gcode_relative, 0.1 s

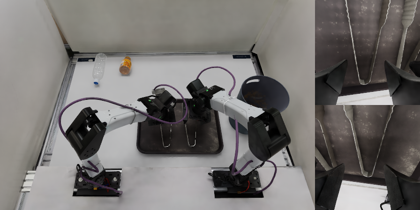R 250 -128 80, 21 14 -97, -2 -99 -14, 72. L 255 7 81, 45 -17 -88, 4 -98 21, 72. Camera -179 21 945, 52 2 -86, 0 -100 -2

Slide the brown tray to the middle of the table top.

T1 G91 G1 X-4.5 Y1.0 Z-1.0 A-1.5 B-0.3 C2.0 S65.7
T2 G91 G1 X0.0 Y11.6 Z4.7 A0.5 B-0.3 C0.1 S72.3
